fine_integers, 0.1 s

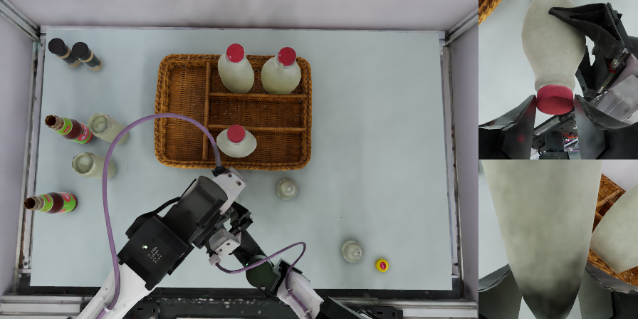R 292 57 103, 76 65 -2, 61 -71 35, 47. L 263 84 232, 22 -21 -95, -64 -77 3, 38. Camera 302 1 1008, 11 0 -99, 1 -100 0
29214,5709,10334,-18004,-10522,-20127,4653,26327,8357,23152,28093,-10045,4239,3807

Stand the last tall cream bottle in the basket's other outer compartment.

29518,5569,11408,-17845,-10011,-20488,3034,26639,8284,24072,24911,-18121,4977,3406
